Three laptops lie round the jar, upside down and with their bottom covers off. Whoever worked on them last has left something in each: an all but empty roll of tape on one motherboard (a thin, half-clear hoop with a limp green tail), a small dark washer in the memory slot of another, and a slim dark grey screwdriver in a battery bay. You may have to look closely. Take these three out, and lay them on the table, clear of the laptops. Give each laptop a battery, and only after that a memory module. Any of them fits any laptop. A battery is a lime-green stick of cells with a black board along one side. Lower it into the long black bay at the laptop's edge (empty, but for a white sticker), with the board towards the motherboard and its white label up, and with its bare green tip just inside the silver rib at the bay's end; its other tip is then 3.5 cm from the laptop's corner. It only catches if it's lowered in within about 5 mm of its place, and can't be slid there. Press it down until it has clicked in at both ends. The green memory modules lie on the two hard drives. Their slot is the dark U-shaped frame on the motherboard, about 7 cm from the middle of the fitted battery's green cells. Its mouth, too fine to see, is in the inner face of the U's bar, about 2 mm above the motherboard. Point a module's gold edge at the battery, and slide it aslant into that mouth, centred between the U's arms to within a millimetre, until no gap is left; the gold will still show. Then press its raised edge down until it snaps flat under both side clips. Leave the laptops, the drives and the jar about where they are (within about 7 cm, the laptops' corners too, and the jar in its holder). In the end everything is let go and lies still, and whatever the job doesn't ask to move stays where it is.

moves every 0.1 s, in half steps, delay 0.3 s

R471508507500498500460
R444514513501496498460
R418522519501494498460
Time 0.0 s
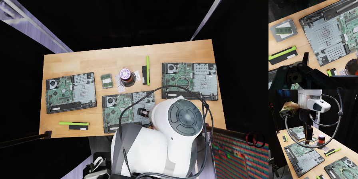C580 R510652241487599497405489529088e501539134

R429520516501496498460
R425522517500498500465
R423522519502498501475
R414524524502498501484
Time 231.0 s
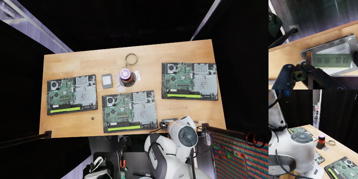C580 R539714225500600500403500526078e519550177

R498500493499500502478
R498502490497500500483
R498502490496500502484
R498502490496500502484
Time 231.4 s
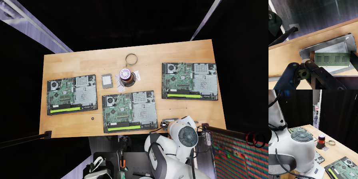C580 R540714225500600501403500525067e519550176

R498502490496500502484
R498502490
R498502490
R496502492
R496502492
R496502492
R496454492
R496406492
R502376501500506500490
R507356511504510498490
R507378519507520498490
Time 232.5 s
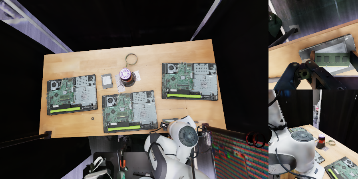C580 R539713225499600499403499526067e518549174

R505408522508530499490
R505446531510542501490
R504474538509550502490
R507488548507554504490
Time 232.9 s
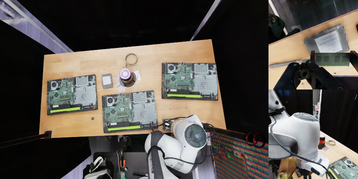C580 R541697227500600500405500532067e511543162

R509492557509556505490
R511496564509558505490
R513500569510558506490
R513504571510558506490
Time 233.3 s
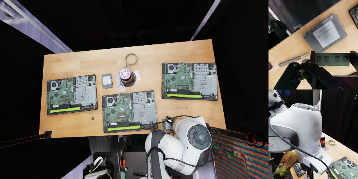C580 R542692231501600503415499553067e509542158

R514504573510558506490
R513504571510558506490
R512504573512558508490
R512504573512558508490
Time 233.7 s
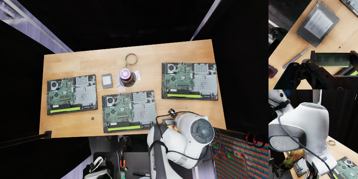C580 R544691238501600506434496575067e511543162

R510504574512558508490
R510504574512556508490
R510504574511556509490
R509504573512558510490
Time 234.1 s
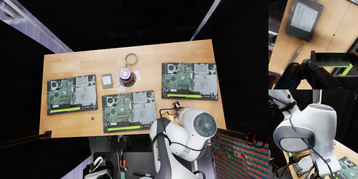C580 R546692244501600509455492589067e513544165

R512504573512558510490
R512504573512558510490
R512504573512556510490
R512504573511556512490
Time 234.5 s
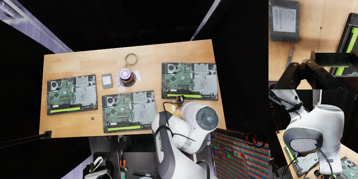C580 R548692252501599513481488597067e515546169

R512506573511556512490
R512506573511558512490
R512506573511558512490
R512506573511558512490
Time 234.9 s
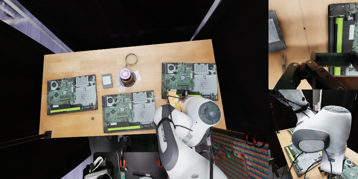C580 R550692261501598517513483598067e517548174

R512504573511556512490
R514504573511556512490
R514504573510556513490
R514504573511556515490
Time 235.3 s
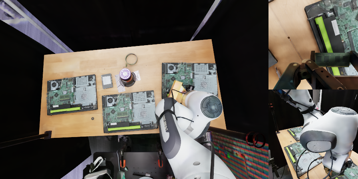C580 R552692269501598521541481589067e518551178

R512506573511556515490
R512506573511556515490e491530548
R512506573511558515490
R513506574511556515490
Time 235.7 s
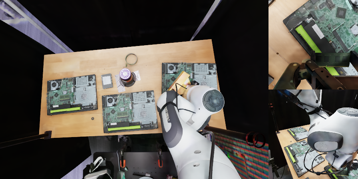C580 R554692277501597524564481574067e519554183

R512504573511556515490
R514504573511556518490
R514506573511556518490
R514506573511556518490
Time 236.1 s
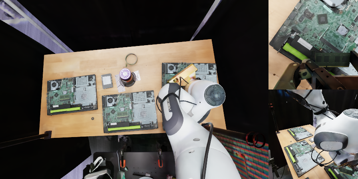C580 R556692284501596527584484553067e518557187

R514506573510556519490
R512506573510554519490
R512506573510554519490
R508528559508542515490
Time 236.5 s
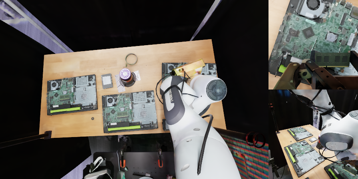C580 R559692292502595531596489527067e518560192

R504546548505532512490
R501550535505520510490
R502550523505514504490
R500540516506508502490
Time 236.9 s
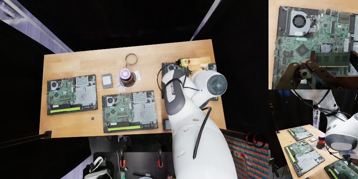C580 R561694299502594534600497504067e518564196

R497532510506506502490
R495526509506504502490
R498518509506502502490
R499514504
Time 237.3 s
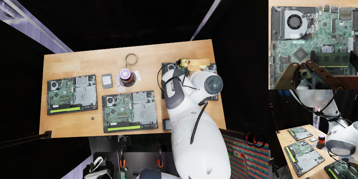C580 R561701300502594533600499497067e519568200

R499512502
R497512500506498500490
R498510499
R497510497
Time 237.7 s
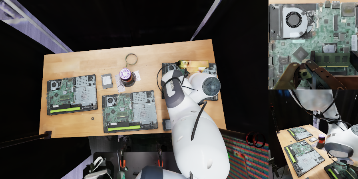C580 R561704299501594533600500495067e520570201

R496506499
R496504502
R496502502
R496500505
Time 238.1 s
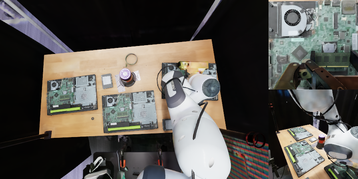C580 R561705299501594534600500495067e521570201

R496500505
R497500503
hold
hold
hold
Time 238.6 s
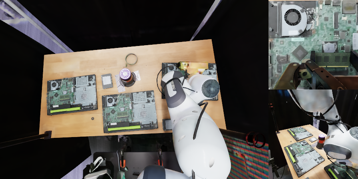C580 R561705299501594534600500496067e521570201

hold
hold
hold
R498504499
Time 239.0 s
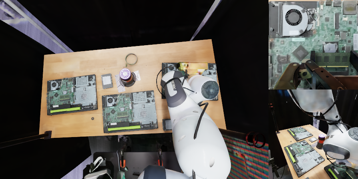C580 R561705299501593536600500496067e521570201

R498506496
R500508494
R501510493
R501508493
R500508494
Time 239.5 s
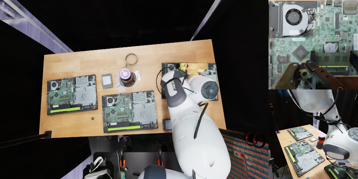C580 R561706298501593536600500496067e521570201

R500506494
R498504496
R500502497
R500502497
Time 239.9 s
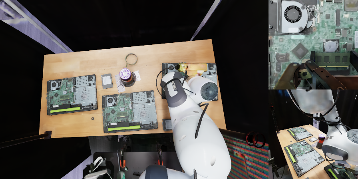C580 R561707297501593536600500496067e522571201

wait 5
R500500497
R500502497
R498502496
R498502496
R498500496
R501500496
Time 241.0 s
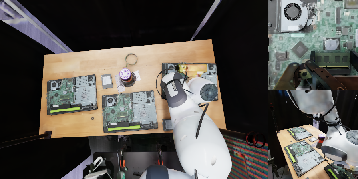C580 R561708297501593536600500496067e522571201

R501500496
R500500494
R500500494
R499500492
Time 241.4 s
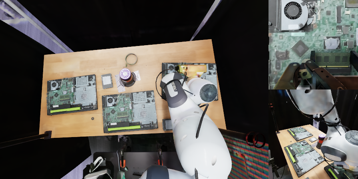C580 R561708296501593536600500496067e522571201

R499500492
R499500492
R499500492
R499500492
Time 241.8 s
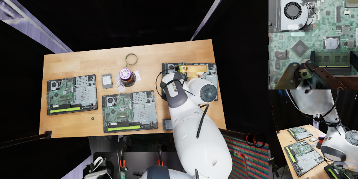C580 R561708296502593536600500496067e523571201

R499500492
R499500492
R499500492
R499500492
R499500492
R499500492
R500498494
R500498497
hold
R499498507
R499496507
R499496507
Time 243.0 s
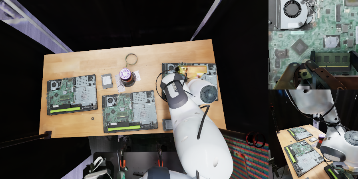C580 R561708295502593536600500496067e523570200

R499498507
R499498504
hold
R499498502
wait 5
R499498502500500500514
R499498502500500500510
R499498502500500500510
R500496503
R500494506
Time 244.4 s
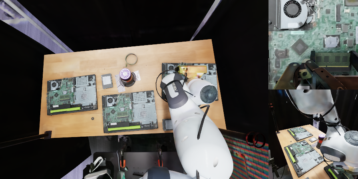C580 R561708295502593536600500496070e523570200

R502494507
R500496506
R500498506
hold
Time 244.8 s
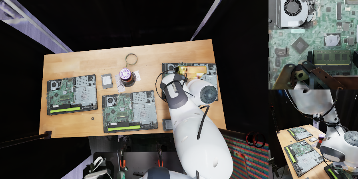C580 R560708295502593535600500496076e523570200

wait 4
R500494506
R499488507
R499482510503500500500
R499476510
R499482507503500500468
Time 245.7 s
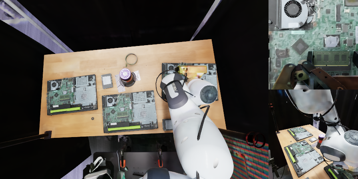C580 R561708295502593536600500497076e523570200

R499488504502500501468
R497500500502500501471
R497510497499500502481
R498512499499500502490
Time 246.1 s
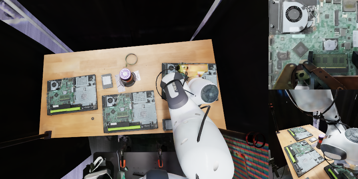C580 R561705297502593537600499497069e522569199

R498510499
R498510499
R500510500
R500510500
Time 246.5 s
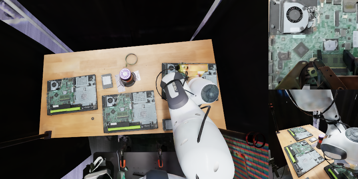C580 R560705297502593537600499497045e522569199

R500510500
R500510500
R500508500
R502506501
R502502504
R502500504
R503498505
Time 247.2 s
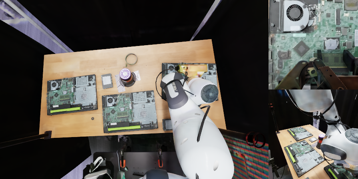C580 R560706296501593536600500497045e522569199

R502498504
R502498504
hold
hold
hold
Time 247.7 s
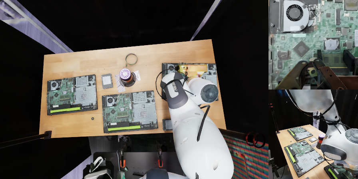C580 R560706296501593536600500497045e522569200

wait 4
R500504497
R501508496
R501512493
R501514490
R499518489
